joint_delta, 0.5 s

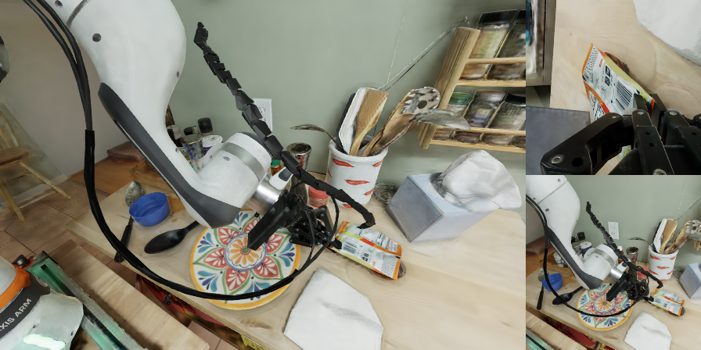R joints -34 27 -5 -126 -115 140 54, 411 -471 38, 6 -84 -54, -19 52 -83, 11. Camera 106 -493 449, 68 43 -59, 48 -87 -8

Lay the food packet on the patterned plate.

R513437496445495466498489
